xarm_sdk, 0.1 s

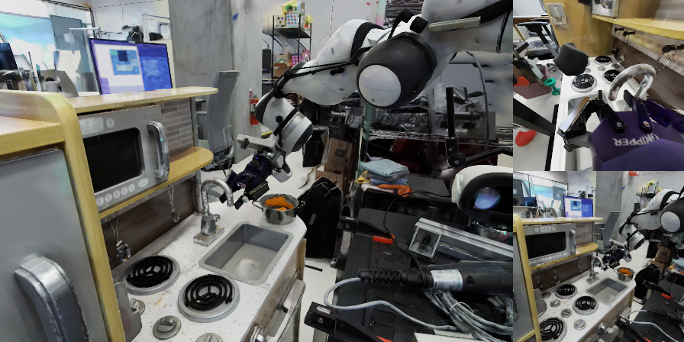R 674 -159 133, 20 88 -42, 98 -21 1, 49. Camera 290 438 476, 42 -84 -34, -89 -45 0
arm.set_servo_cartesian([673.6, -159.1, 133.0, 179.2, -65.0, 78.4])
arm.set_gripper_position(497)

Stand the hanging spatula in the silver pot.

arm.set_servo_cartesian([672.2, -158.8, 134.1, 180.3, -65.3, 76.9])
arm.set_gripper_position(490)
